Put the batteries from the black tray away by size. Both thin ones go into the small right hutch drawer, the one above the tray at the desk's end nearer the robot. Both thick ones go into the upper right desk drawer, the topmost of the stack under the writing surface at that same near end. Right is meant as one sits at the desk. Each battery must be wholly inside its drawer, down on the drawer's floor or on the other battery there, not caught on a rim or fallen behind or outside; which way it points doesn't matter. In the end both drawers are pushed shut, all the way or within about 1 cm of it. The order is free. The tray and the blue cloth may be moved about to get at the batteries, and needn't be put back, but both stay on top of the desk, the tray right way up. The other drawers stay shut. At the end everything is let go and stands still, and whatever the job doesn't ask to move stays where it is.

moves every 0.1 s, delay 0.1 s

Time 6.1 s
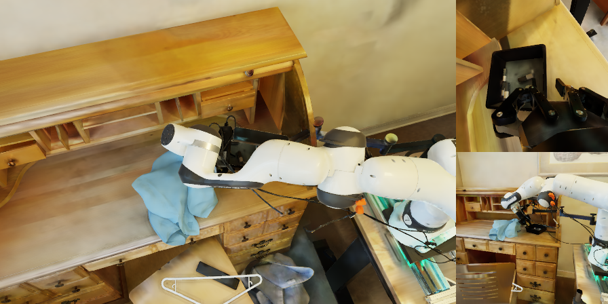C558 R502791420556581520493528404046e573709368

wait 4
R503511504
R506522506
R510532507500499500490
R513538507500499500490e499501490
R513528502500498500479
R511514496500497499487
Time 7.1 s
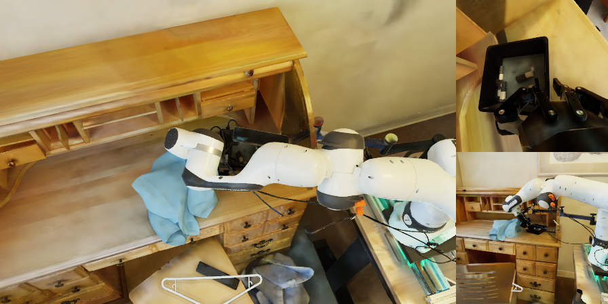C558 R503800422555581521494529404034e573710367

R510503489499495499483
R510496485499492499493
R513492482498489499491
R517490479498488499500
R523488475498485498495
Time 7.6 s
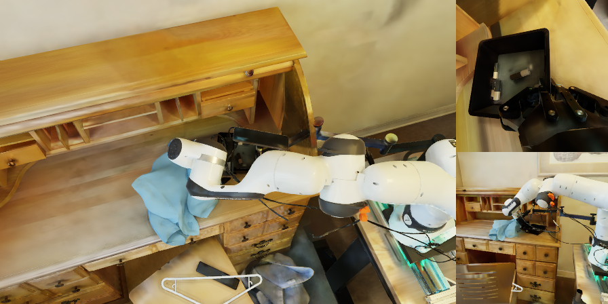C558 R503805418552582524500528404014e573708361

R527488473499482497500
R532488468498478496488
R536488464498474496490
R540488461497471495491
R544488460496469494491
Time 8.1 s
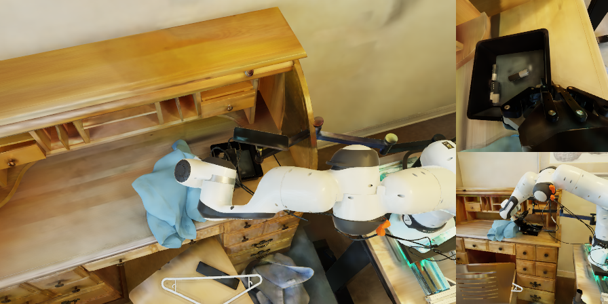C558 R505805407545582535522528406009e577697345

R547488462496466492491
R548488465495464491491
R550489470495462490491
R550489474495461489491
R550490481496459488491
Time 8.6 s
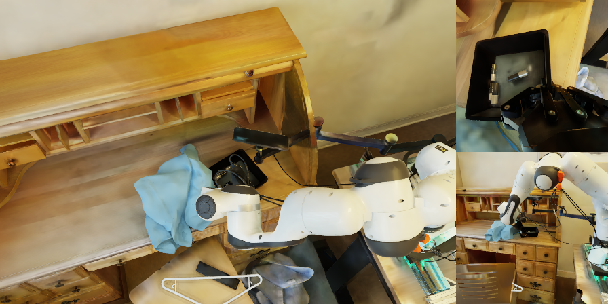C558 R513804392533580550560523423009e587683329

R550490485497458487491
R550490492498458488491
R551491496498458488491
R549492500498462490491
R547493502498466492491
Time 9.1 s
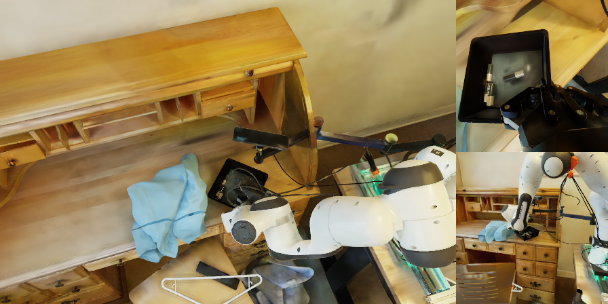C558 R523804387513577563591515462009e598672321

R541493503497473494491
R537493503497479495491
R529493501499486506491
R522493500500491518491
R518494499501495527491
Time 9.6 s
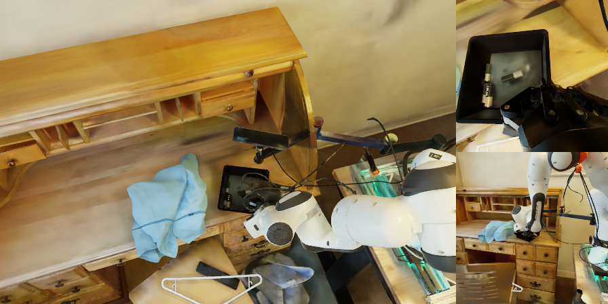C558 R530803388494577564598517489009e605668316

R517495501504497531491
R518501504503498503491
R513496508503498489491
R508496508500499468491
R503490504495500465491
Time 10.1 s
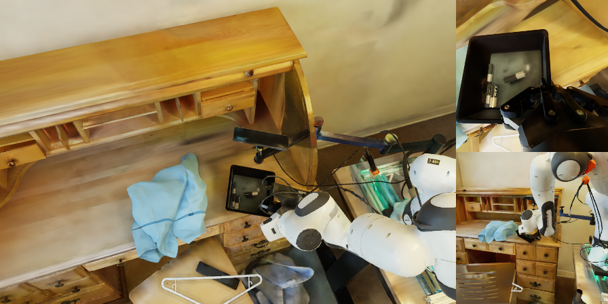C558 R535805388482572566595531493009e611673306

R502490499492500472491
R503492498492500482491
R510496499494498488491
R514499496497497492491
R516500495499497493491
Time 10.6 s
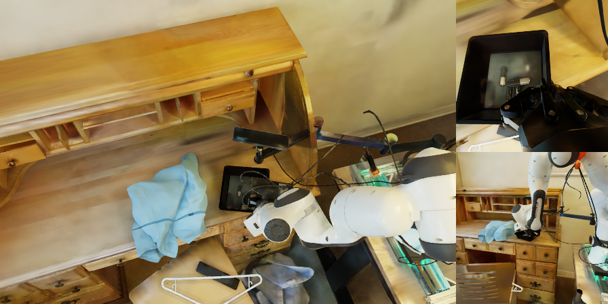C558 R532803389501578563599508489009e604664322

R516500495499497493491
R516500496499497494491
R514500497499497494491
R512500498499498496491
R510500499499499497491
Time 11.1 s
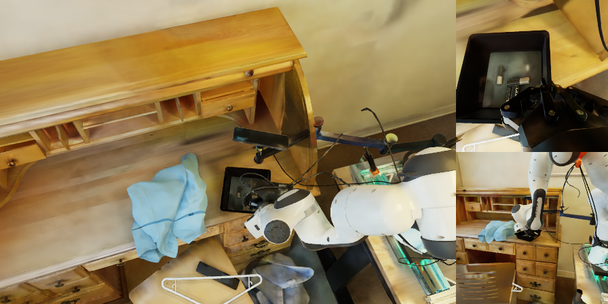C558 R533803388502578563600504492009e604663323

R508501500
R505501501
R503501502
R501501502
R500501502
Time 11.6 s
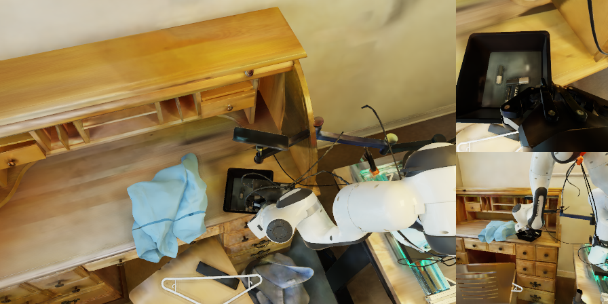C558 R536802387503578562600502492009e605661324

R499501502
R499501502
R499501502
R499501502
R499501502
R499501502
R499501502
R499501502
R499501502
R499501501
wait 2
R498500501500500501533
R498500501500500501533
R498500500500500501532
R495498498500500501522
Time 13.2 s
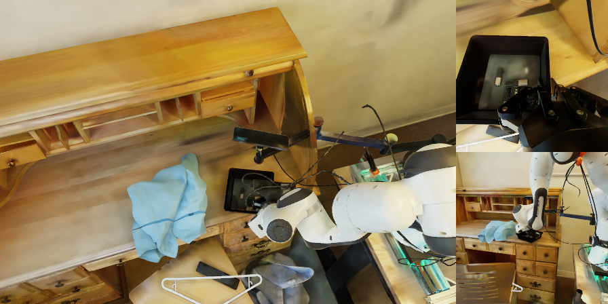C558 R537803389505578563600501492024e605662324

R494497495499500502513
R493496495
R494497495
R497497496
R499498497
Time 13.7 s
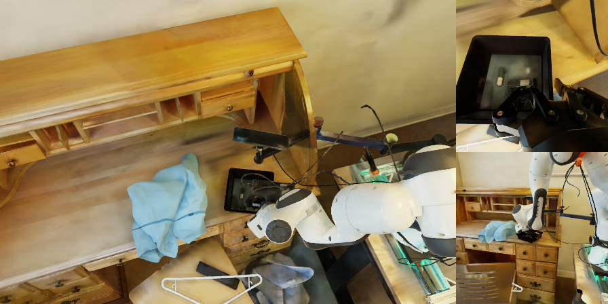C558 R536803389504577563600501493042e604663323

R501499498
R502499498
R502499498
R502499499
R502484494
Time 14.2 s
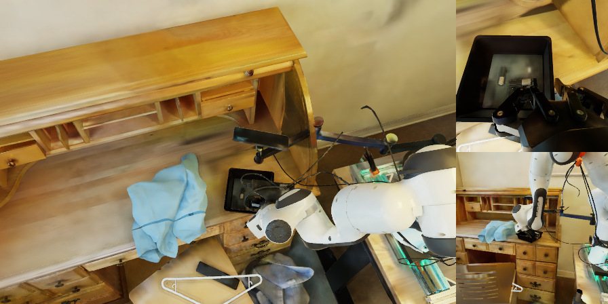C558 R535803388503578563600502492042e605662324

R502470490499500499500
R494455490500498492500
R487445493501495484500
R472451504503492475510
R459461515504489469510
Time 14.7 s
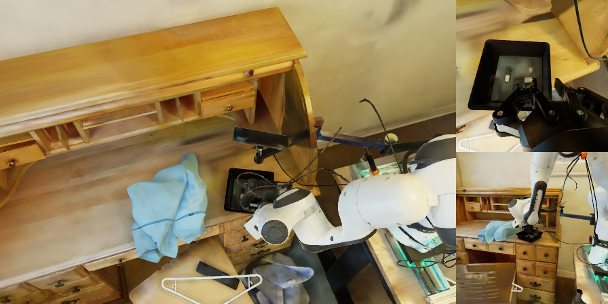C558 R533792385507577563600495494043e608658326

R449477524505489466507
R443490531507488465500
R440498535507489466500
R440503536507489466500
R442502540505490467500
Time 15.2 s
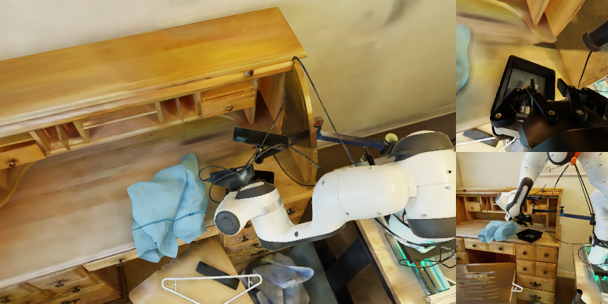C558 R517778394525568569591460506052e598664332

R445499544504491468500
R453494550503492468500
R459491555503493468500
R469489559503494468500
R477487562504493468500
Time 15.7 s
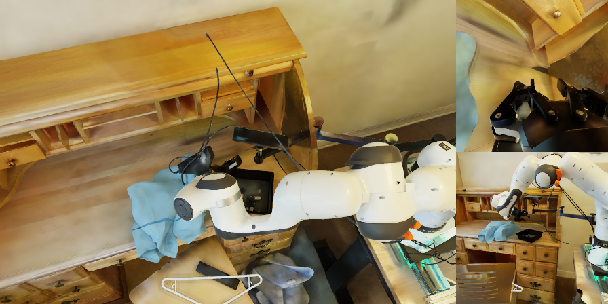C558 R502771412540553575571430511052e582685340

R485488564505493470500
R491488565506494471500
R496489568506494474500
R498491571505494476500
R501496568504496481500
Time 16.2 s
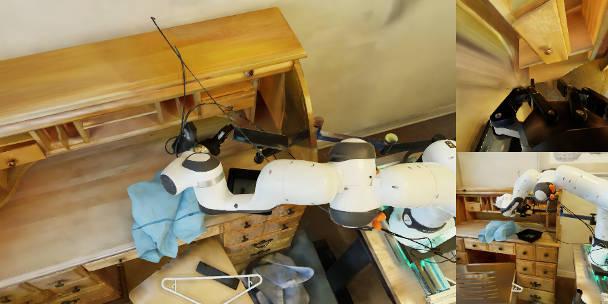C558 R500762438549535579545412511052e575699353

R503501563503497486500
R502506547501498490500
R500509534500497493500
R497510519500497494500
R495510511500496495500
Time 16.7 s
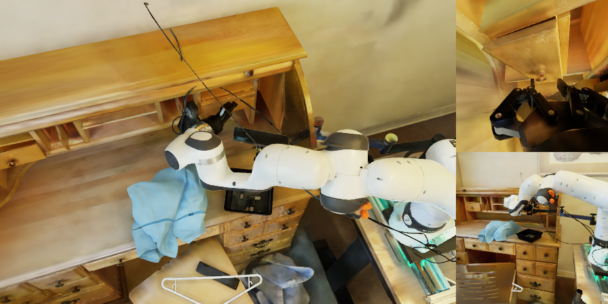C558 R504759459553529580536407509052e574705363

R493511505500496495500
R493511503500496495500
R494511502501497495500
R494511502501497495500
R495512503501497495500
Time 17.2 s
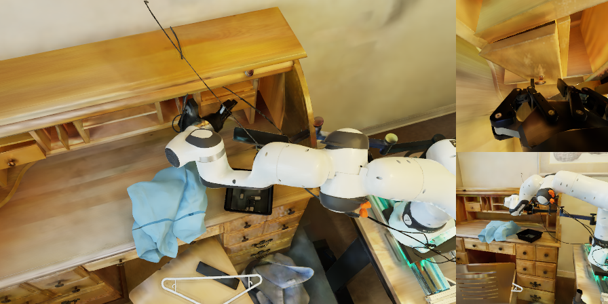C558 R503758460553529580536407510052e574705364

R496512503501497495500
R496510503501497495500
R497507503501498497500
R497503502
R498499501
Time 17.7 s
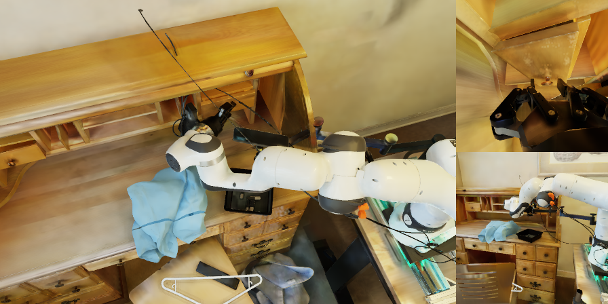C558 R503762461552526581532406510052e573708364

R499497500
R500497500
R501499499
R502500499
R503500499
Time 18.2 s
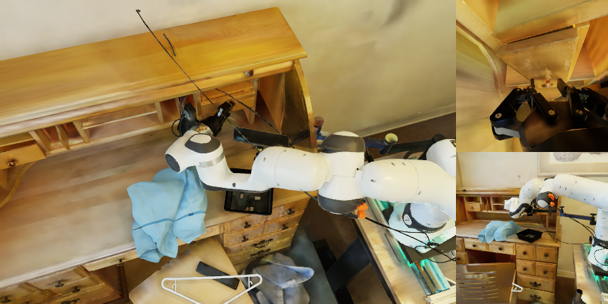C558 R502761461551525582532406509052e573710365

R503500499
R503500499
R503500499
R503500499
R503500499
R503500499
R502500499
R502500498
R501501498
R500501498
R499502497
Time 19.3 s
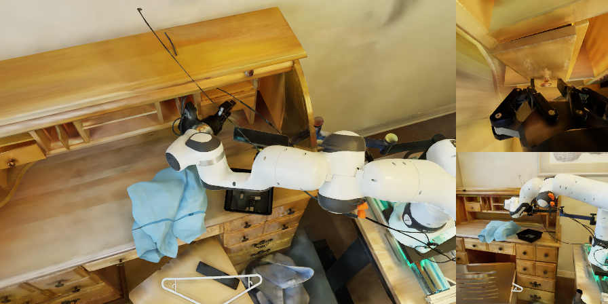C558 R502761462552526581532406509052e573709365

R499502497
R499502498
hold
hold
hold
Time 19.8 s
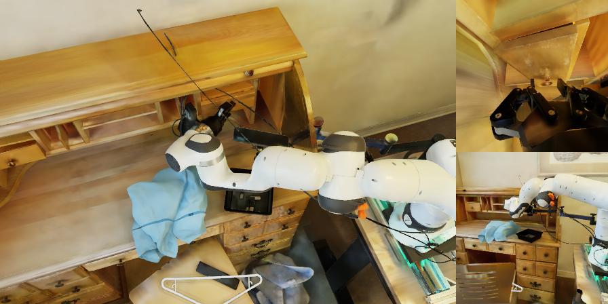C558 R502761461552526582532406510052e573709364

hold
R500500500500500500460
R500500500500500500460
R500500500500500500460
R500500500500500500462
R500500500500500500471
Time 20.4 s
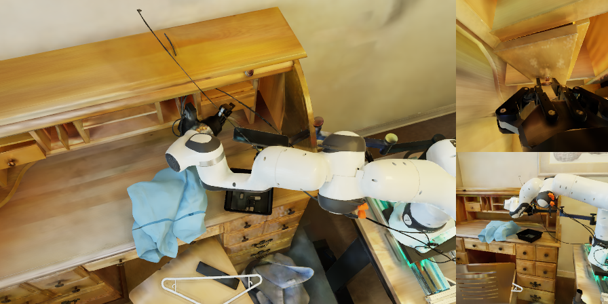C558 R502761461552526582532406510027e573709364

R500501500500500500475
R500501500500500500475
R500501500500500500475
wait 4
R503501492
R505501484
R510501467
R515500453
R518500441
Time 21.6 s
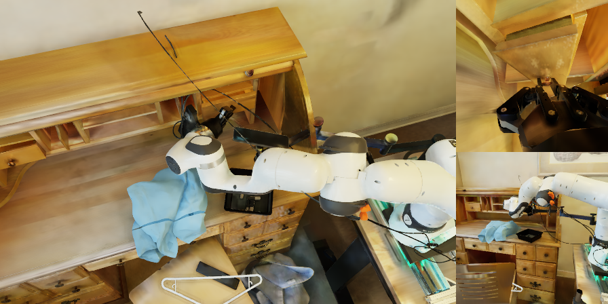C558 R503761457552526581532406510025e574706361

R521500433
R520500435
R519500439
R515500451
R512500462
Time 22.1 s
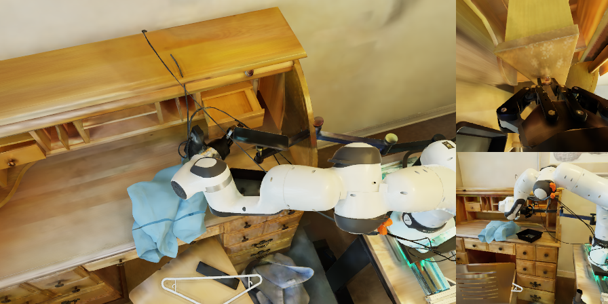C558 R510761436553525581531405509025e577695346

R508500474
R506500481
R504500485
R505500485
R505500485
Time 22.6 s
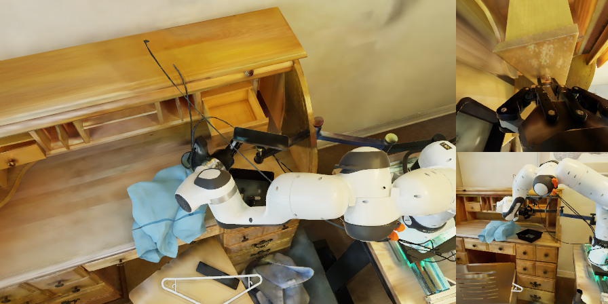C558 R512761428552525582531405509025e579691340

R505500485
R505500485
R505500485
R505500485
R505500485
R505500485
R505500485
R505500485499501501517
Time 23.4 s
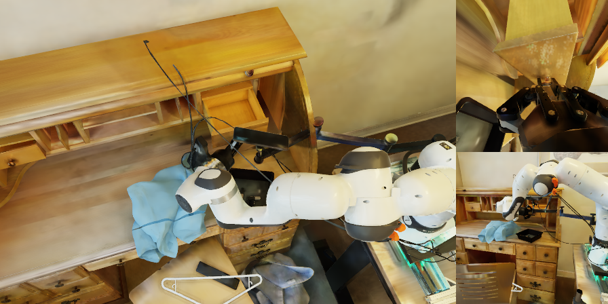C558 R512761428551525582531405509025e579691340

R505500485499501501517
R505500485499501501517
R504498488500501501510
R504495497
R503495504
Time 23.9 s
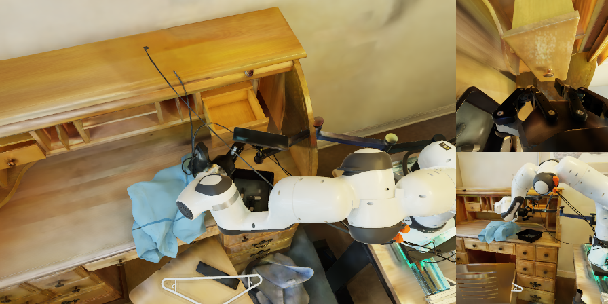C558 R513762423551526582531406510043e580689339

R502497508
R500498508
R499499506
R497500503
R496500500
